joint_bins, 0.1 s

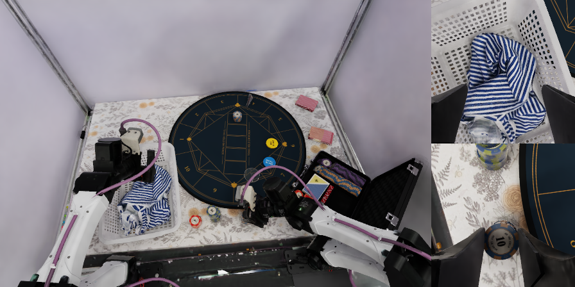R joints 40 59 22 -8 -26 -22, 157 -91 59, 21 74 -64, 96 -29 -2, 39. L joints -9 67 58 -37 7 4, 306 245 185, 67 -22 -71, -28 -96 3, 88. Camera -101 15 930, 54 -3 -84, -9 -100 -2

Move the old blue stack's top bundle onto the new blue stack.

122 134 137 122 127 125 75 128 128 128 128 128 128 255
